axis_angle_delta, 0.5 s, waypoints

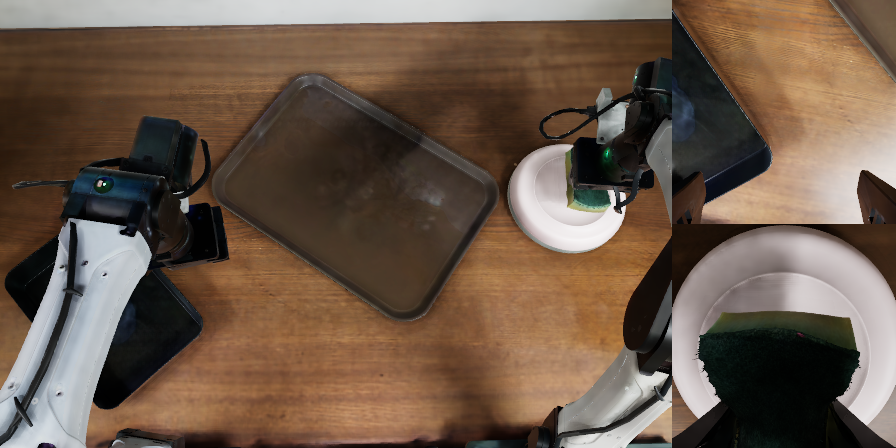R 398 -357 98, 19 -2 -98, -9 -100 0, 42. L 266 212 187, 15 3 -99, 19 -98 0, 75. Camera 17 33 921, 36 -2 -93, -2 -100 1

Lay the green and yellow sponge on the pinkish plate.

right position: 0.0 0.2 -0.8; rotation: 0.93 0.10 0.36 0.2; gripper: 3.7
left position: 0.0 -0.1 -0.1; gripper: 7.5
